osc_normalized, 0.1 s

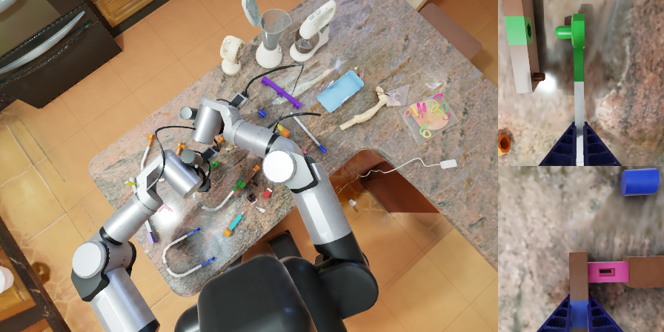R 542 -177 27, 22 -37 -91, -90 -43 -4, 14. L 394 24 48, 5 -10 -99, -90 -43 0, 8. Camera 223 -84 960, 15 -7 -99, -43 -90 0

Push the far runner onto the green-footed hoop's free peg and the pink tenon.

[-0.005, -0.002, -0.001, -0.003, 0.003, 0.001, 1.00, 0.000, 0.000, 0.000, 0.000, 0.000, 0.000, 1.00]
